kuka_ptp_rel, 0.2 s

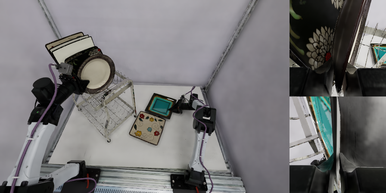R joints -10 143 103 -35 -64 19, 484 -233 20, 28 86 -43, -16 -40 -90, 7. L joints 3 63 76 -15 20 0, 361 273 419, 96 -29 -6, -29 -96 1, 14. Camera -99 -57 874, 64 3 -77, 6 -100 1

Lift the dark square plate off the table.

R: PTP_REL {A1 0.03, A2 0.25, A3 0.45, A4 -0.66, A5 0.15, A6 -0.22}
R: GRIP(0.0)
L: PTP_REL {A1 -0.01, A2 -0.41, A3 -1.28, A4 0.87, A5 0.00, A6 0.03}
L: GRIP(0.0)
